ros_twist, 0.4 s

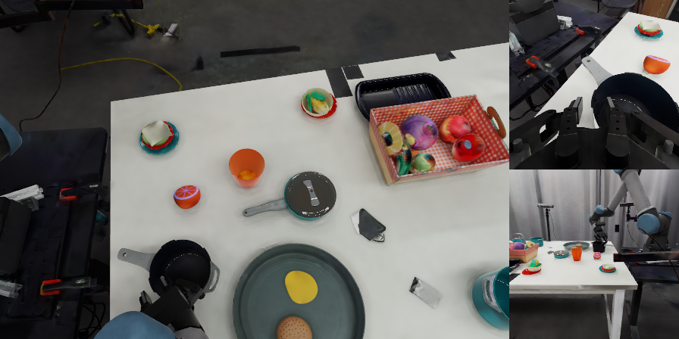R 381 -136 83, -45 61 -66, 81 59 -1, 33. Camera 553 -218 708, 3 45 -89, 100 -7 0

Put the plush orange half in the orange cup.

twist: {linear: {x: 0.008, y: -0.006, z: 0.036}, angular: {x: 0.00, y: 0.00, z: 0.00}}
gripper: {position: 0.033}
